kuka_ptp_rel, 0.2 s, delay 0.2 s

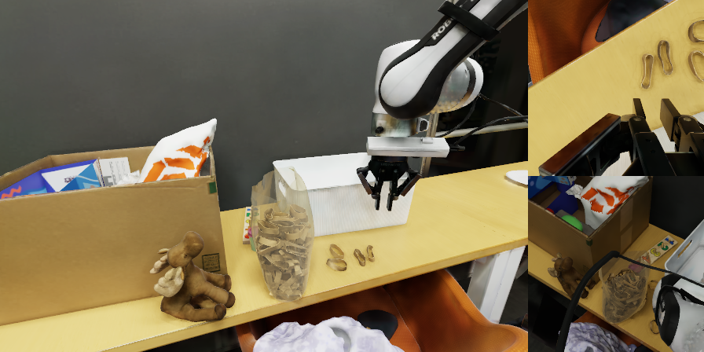R joints -5 34 -4 -104 2 138 42, 643 -88 144, 0 1 -100, 78 62 0, 22. Camera 368 470 427, 75 -56 -34, -61 -79 -4

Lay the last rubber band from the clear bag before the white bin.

PTP_REL {A1 -0.05, A2 0.10, A3 0.06, A4 0.16, A5 -0.06, A6 -0.06, A7 0.03}
GRIP(21.9)
